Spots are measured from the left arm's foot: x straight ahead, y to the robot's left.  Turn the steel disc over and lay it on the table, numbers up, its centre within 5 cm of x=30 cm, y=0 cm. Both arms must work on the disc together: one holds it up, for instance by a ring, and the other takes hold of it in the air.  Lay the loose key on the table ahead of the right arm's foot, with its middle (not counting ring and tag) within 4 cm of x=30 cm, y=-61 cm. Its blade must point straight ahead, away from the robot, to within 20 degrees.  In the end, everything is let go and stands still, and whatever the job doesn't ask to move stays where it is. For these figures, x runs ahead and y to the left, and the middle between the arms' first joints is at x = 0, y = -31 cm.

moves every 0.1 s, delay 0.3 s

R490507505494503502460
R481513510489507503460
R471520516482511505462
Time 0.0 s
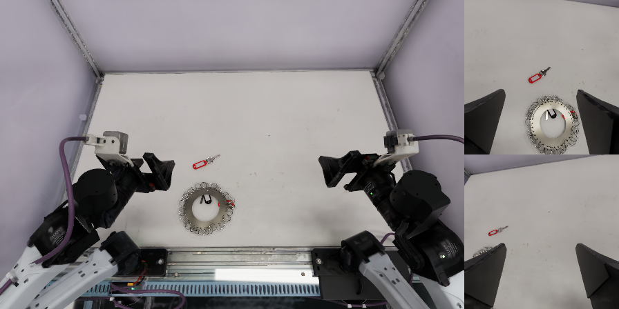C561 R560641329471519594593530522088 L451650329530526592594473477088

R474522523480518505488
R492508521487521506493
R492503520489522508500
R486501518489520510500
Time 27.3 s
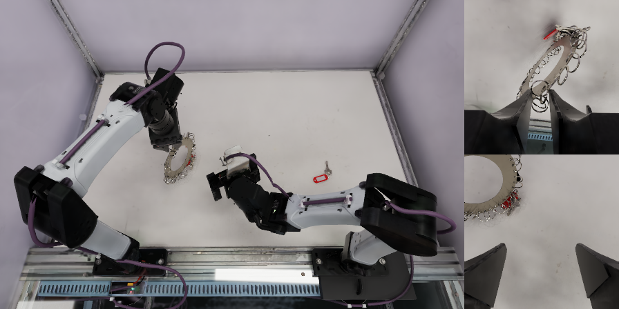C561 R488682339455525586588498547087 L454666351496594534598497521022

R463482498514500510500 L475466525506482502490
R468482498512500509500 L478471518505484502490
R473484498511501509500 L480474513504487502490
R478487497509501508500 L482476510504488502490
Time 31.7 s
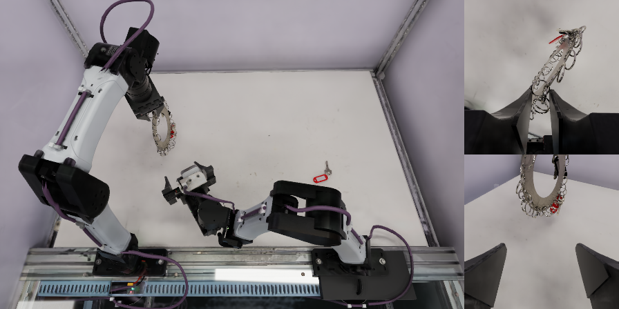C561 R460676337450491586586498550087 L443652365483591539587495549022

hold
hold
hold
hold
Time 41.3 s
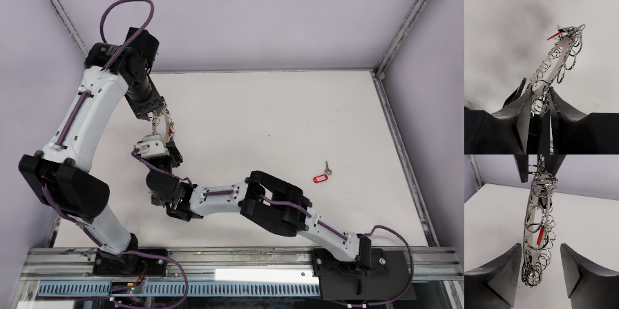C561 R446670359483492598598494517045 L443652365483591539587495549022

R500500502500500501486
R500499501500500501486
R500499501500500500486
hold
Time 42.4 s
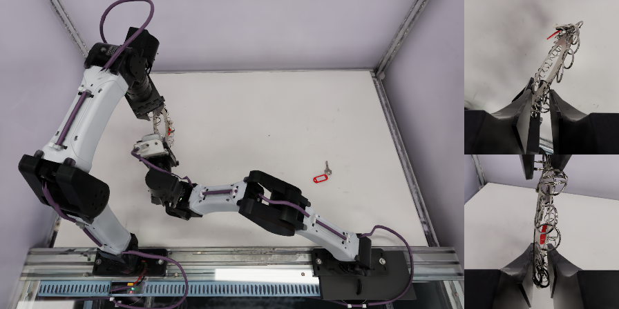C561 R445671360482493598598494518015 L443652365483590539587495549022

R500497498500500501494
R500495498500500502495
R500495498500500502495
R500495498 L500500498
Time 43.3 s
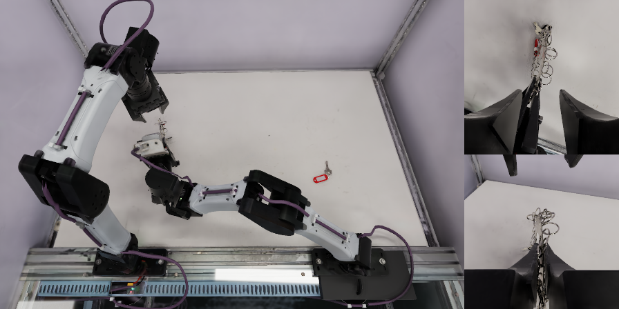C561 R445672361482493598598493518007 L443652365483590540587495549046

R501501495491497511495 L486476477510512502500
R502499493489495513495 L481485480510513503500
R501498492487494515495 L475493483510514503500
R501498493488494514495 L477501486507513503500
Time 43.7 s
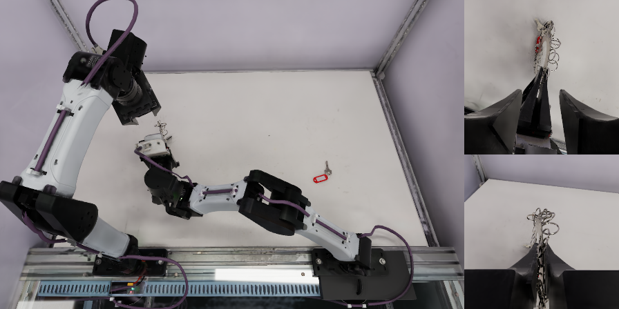C561 R445674360481496598598498519007 L440644357486586549590490543046

R501500493487495514495 L476496485510515502500
R502504494487495515495 L476492487513517502500
R504505496488496513495 L478497488511517502500
R506505497487496514495 L477495487512518502500
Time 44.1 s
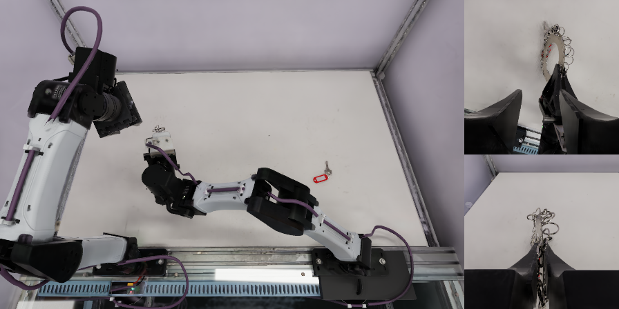C561 R444674358476504597597513523007 L431641348488580559593489535046

R506503498486496515495 L478494488513520502500
R506500498487496514495 L481497491511520502500
R505500497486496516495 L484496491511520502500
R505501495484495518495 L488494493511522502500
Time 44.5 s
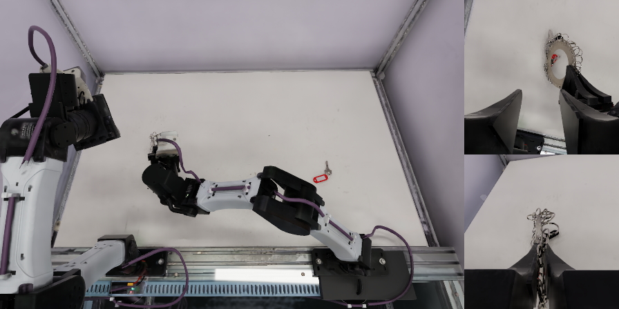C561 R443678355469514594592529526006 L419639339491571569596488525046

R505503493483494520495 L495496499508519501500
R504503493482494521495 L502497505506517500500
R503502494481494523495 L511499509503515499500
R501501493481494523495 L510501510502512498500
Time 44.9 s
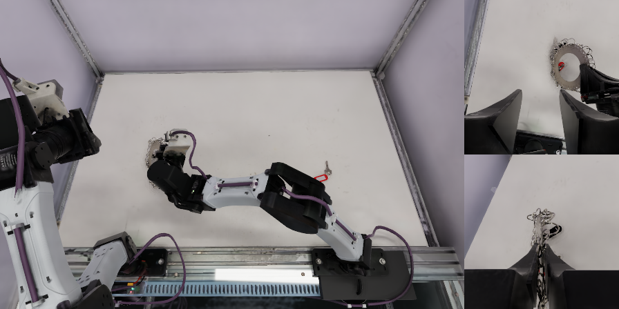C561 R444681354462523589586545525006 L410638333494565576598489518046

R501500493481494524495 L507502509501509498500
R500498492481494524495 L505502508501507498500
R499496492481493525495 L503501507501505499500
R498493492482493526495 L501500506
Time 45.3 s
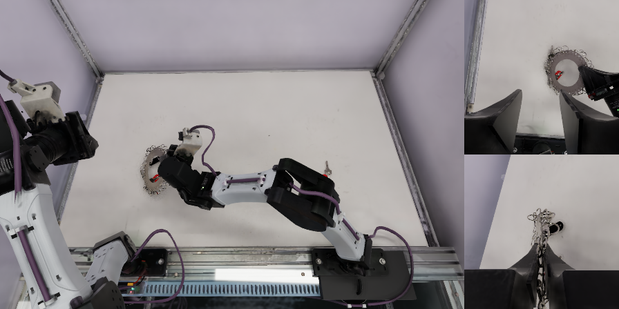C561 R445686352452532582575563519006 L412638333501563578599489508046

R497490492482493527495 L499501504
R496488493483494528495 L499500502
R494487492483494528495
R493486492483494529495
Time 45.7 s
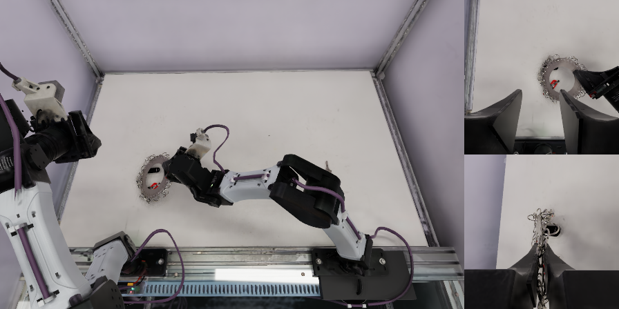C561 R446692349442539572563577508006 L413638335505562578599488503046

R488494491484493528495
R483503491484493528495
R478515492487495523495
R478526493490496517495
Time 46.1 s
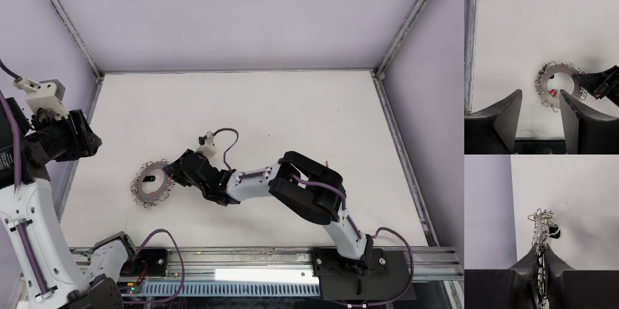C561 R445693346431539561546589495006 L413638336506562578599488502046

R480522496493497512495
R478507500497498511495
R478498503500499510495
R481498503501499509495
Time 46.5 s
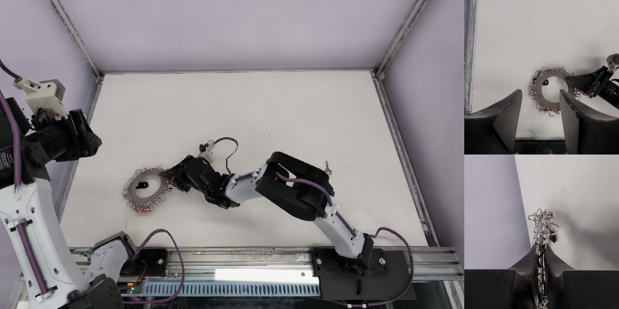C561 R441702344424537554534593484006 L413638336506562578599488502046

R486498503501499507495
R488499501501499506495
R489499502501500505495
R488500503501500505495
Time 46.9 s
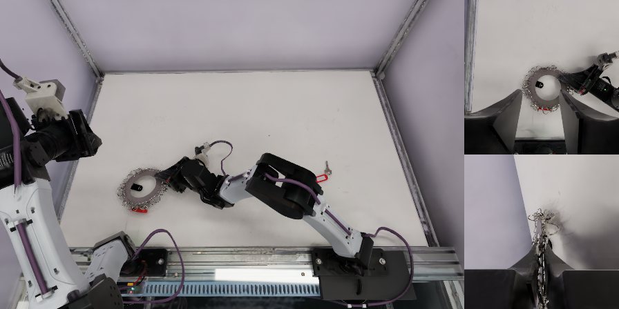C561 R436704346423534553529594483006 L413638336506562578599488502046

R488501502501500504495
R488502502501500504495
R490503501501500503495
R492503500
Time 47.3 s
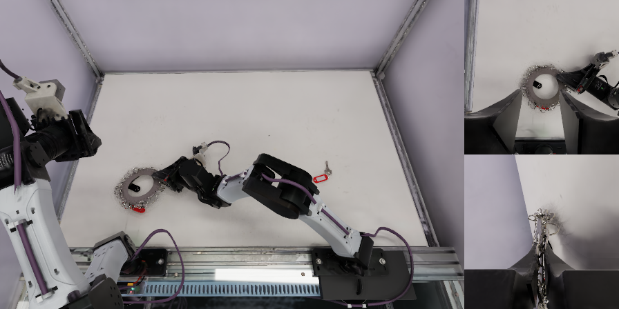C561 R434704347422533553528595483006 L413638336505562578599488503046

R495502499
R496502498
R497502498
R497502498
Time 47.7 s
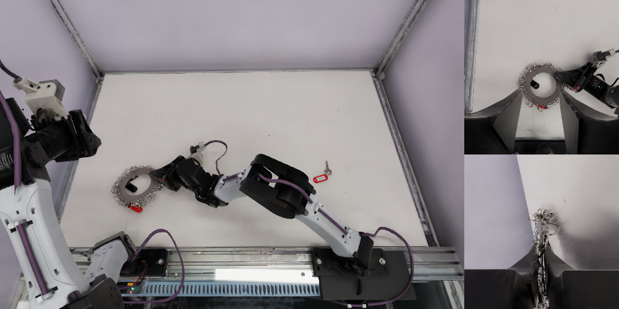C561 R432704348422531554526595483006 L413638336505562578599488503046

R497502498
R497501498
R498500498
hold
R500498500
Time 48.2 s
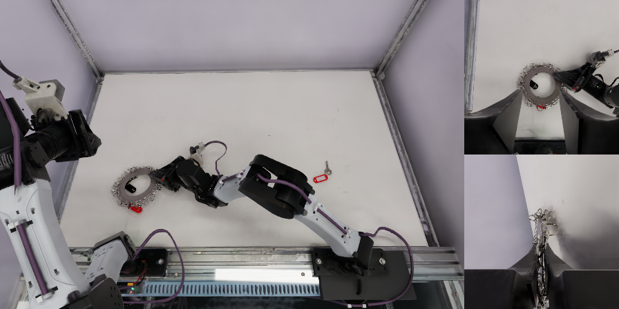C561 R431705347421531553526595483006 L413638336505562578599488503046

R500498501
R500498501
R500498501
R500498501
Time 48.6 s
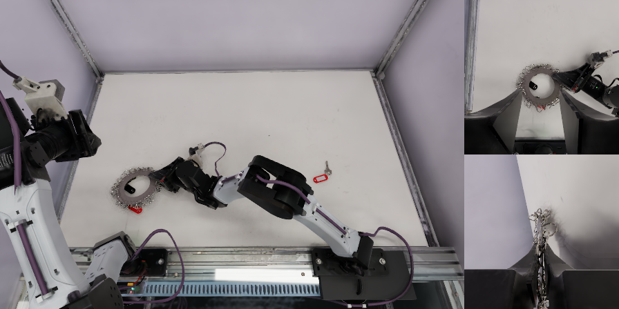C561 R431705347421530553525595483006 L413638336505562578599488503046

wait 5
R502494510
R503488521
R504487530
R505488535
R506494530
R507505524500500497495
R505513516499498496495
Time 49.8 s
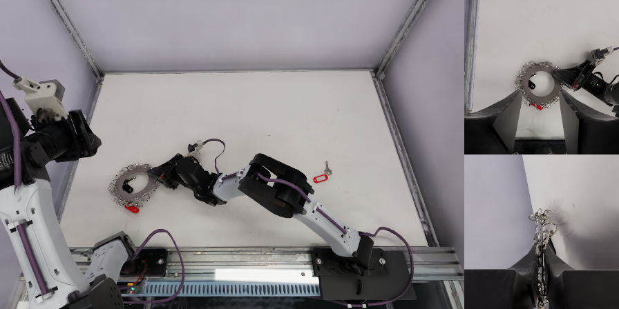C561 R430701352420527553522596484006 L413638335505562578599488503046

R503517513499498495495
R504516510499498495495
R505513511499499496495
R505511511499499496495
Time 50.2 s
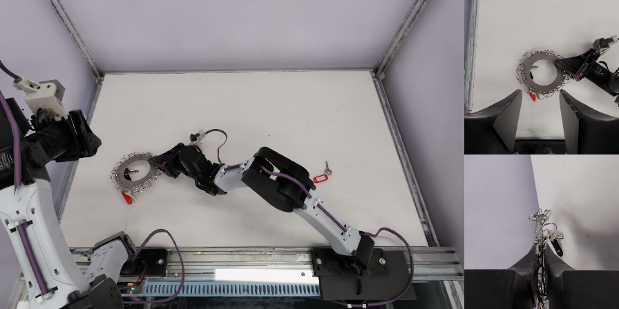C561 R431700358420526554521596484006 L413638335505562578599488503046

R504511512499499497495
R505512513500500496495
R506513513500500496495
R506512512500500496495
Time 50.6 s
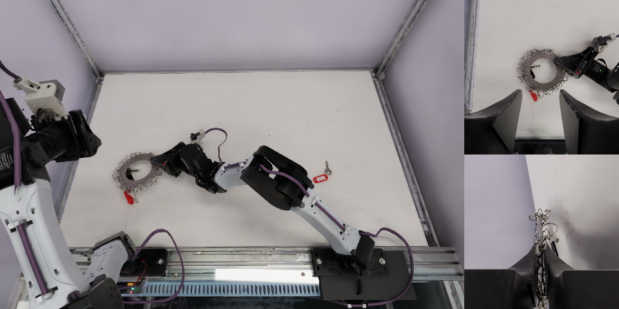C561 R431702360420527553522596484006 L413638335505562578599488503046

R505510509499500497495
R504508508499500497495
R504507506499500497495
R504507506499500497495
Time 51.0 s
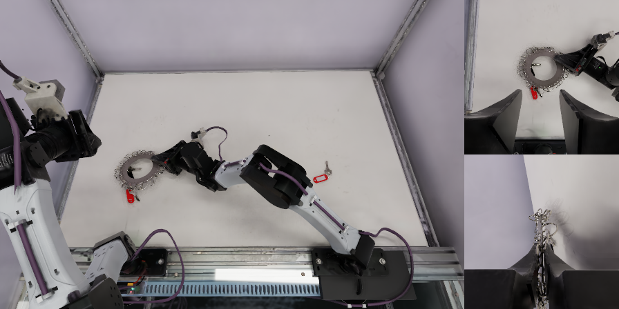C561 R432703362420527553522596484006 L413638335505562578599488503046

R504507505499500497495
R504507506499500497495
R504507505499500497495
R504506504500500497495
R502505501
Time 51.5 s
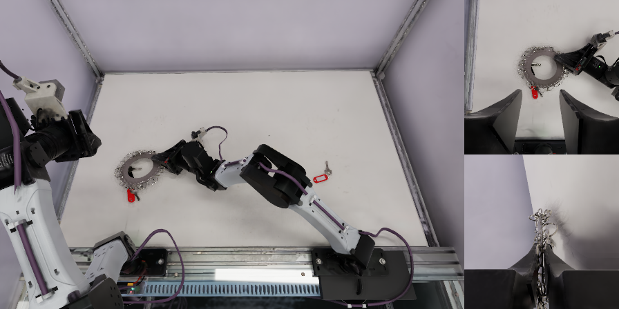C561 R432704362420527553522596484006 L413638335505562578599488503046

R500503499
R499502498
R499501498
R499500498
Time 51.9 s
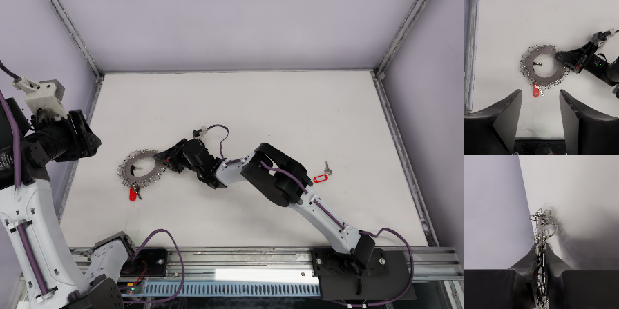C561 R433705364420529553524596484006 L413638335505562578599488503046

hold
hold
R499500498
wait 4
R501500500500500500514
R501499500500500500509
R502499500500500500516
R502498499500500500506
R503497499500500500514
